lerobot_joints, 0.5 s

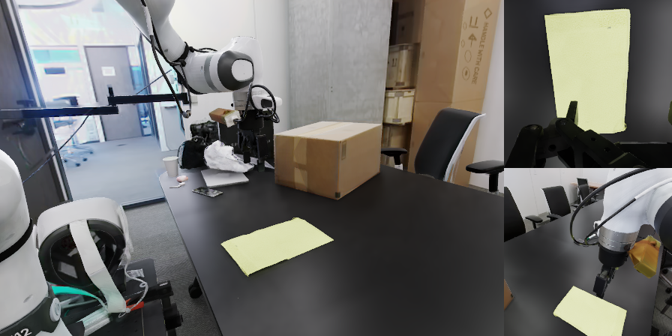R joints 28 10 0 -119 1 130 24, 512 269 259, 0 0 -100, -6 100 0, 86. Camera 224 -429 495, 36 88 -30, 92 -40 -7
{"j1.pos": 27.8, "j2.pos": 9.5, "j3.pos": -0.4, "j4.pos": -118.9, "j5.pos": 0.6, "j6.pos": 129.9, "j7.pos": 23.8, "grip.pos": 100}

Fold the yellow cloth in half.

{"j1.pos": 28.1, "j2.pos": 10.0, "j3.pos": -0.7, "j4.pos": -118.5, "j5.pos": 0.7, "j6.pos": 130.0, "j7.pos": 23.9, "grip.pos": 100}
